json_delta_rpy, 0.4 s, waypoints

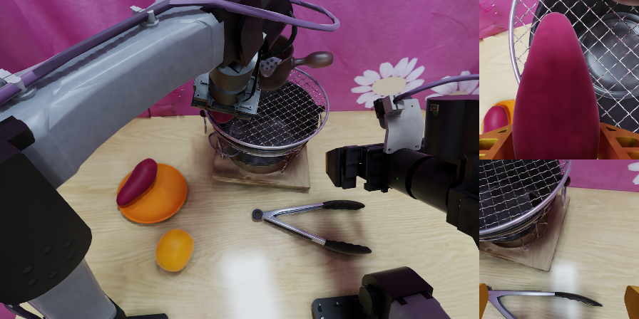R 214 -208 215, 76 7 -65, 9 -100 0, 92. L 332 16 221, 47 2 -88, -22 -97 -14, 48. Camera -49 44 585, 58 -10 -81, -9 -99 6

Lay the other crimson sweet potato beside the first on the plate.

{"right": {"position": {"x": 0.1, "y": -0.4, "z": 0.6}, "rotation": {"roll": 0.0, "pitch": 0.0, "yaw": -0.2}, "grip": 1.00}, "left": {"position": {"x": -51.1, "y": 84.5, "z": -4.3}, "rotation": {"roll": -2.5, "pitch": -2.5, "yaw": -14.5}, "grip": 0.46}}
